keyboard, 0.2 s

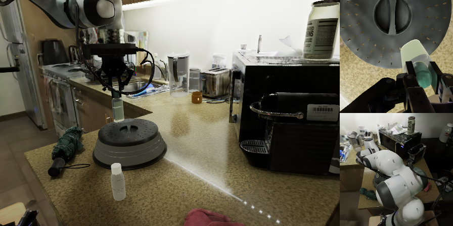R -195 208 780, -1 100 0, -98 -1 -20, 22. Camera 409, -1 34 94, 100 2 0

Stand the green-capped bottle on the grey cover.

> f5 s1 x22
